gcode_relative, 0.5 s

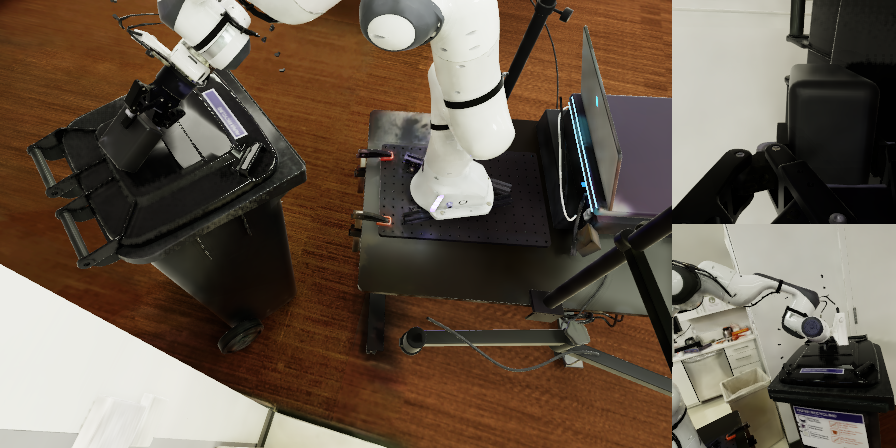R 717 46 301, 64 63 -43, -31 -29 -90, 53. Camera 229 645 1049, 3 -46 -89, -100 -6 -1

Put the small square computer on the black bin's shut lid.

G91 G1 X-0.1 Y-0.2 Z-14.0 A-0.1 B0.0 C0.2 S64.4
